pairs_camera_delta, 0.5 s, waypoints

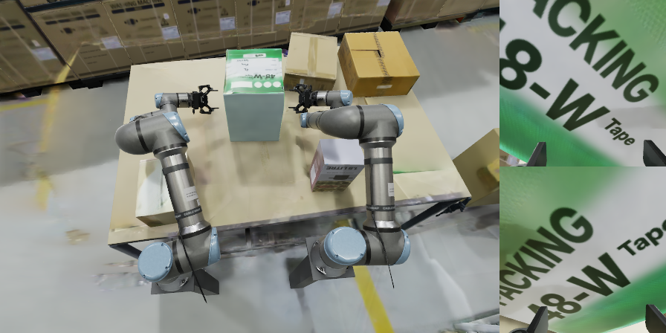R 213 -365 1398, -81 -14 57, -2 -96 -27, 88. L -170 -364 1402, 91 -12 39, 1 96 28, 88. Camera 1236, -3 -48 -87

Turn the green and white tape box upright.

R: position x=+1 y=+0 z=+0 rotation rx=-0.1 ry=+0.1 rz=+0.1 | L: position x=+1 y=+1 z=+2 rotation rx=-0.3 ry=+0.1 rz=+0.0
